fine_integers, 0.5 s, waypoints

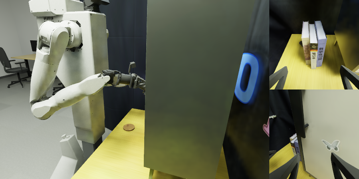R 434 -27 472, 83 52 -21, 53 -85 1, 54. L 445 254 309, 93 2 -36, 2 -100 0, 89. Camera 699 -896 758, -33 88 -34, 94 35 0
43386,-2664,47214,-21161,-6240,-17221,5404,44477,25436,30875,-25812,-272,-17740,8900

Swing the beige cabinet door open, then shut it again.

44395,2424,52220,-20582,-6195,-17520,4973,44477,25436,30875,-25812,-272,-17740,8900
